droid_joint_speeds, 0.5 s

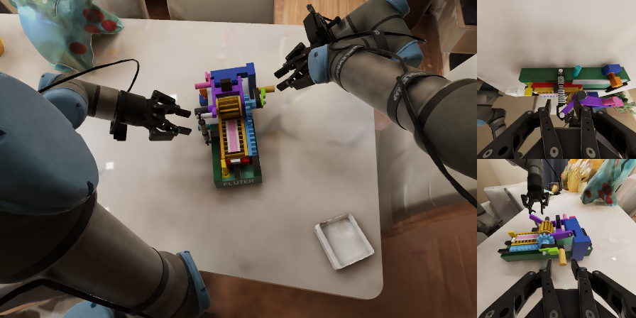R joints -68 -130 -80 -53 141 -77, 652 39 135, -21 77 -61, 97 22 -6, 44. L joints -51 -99 -120 -82 41 -51, 491 267 133, 21 -79 -58, 97 26 0, 51. Camera 84 12 758, 45 15 -88, 16 -98 -8

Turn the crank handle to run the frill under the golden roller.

[-0.01, -0.02, 0.00, 0.03, 0.03, -0.06, 0.50, 0.00, 0.00, 0.00, 0.00, 0.00, 0.00, 0.41]
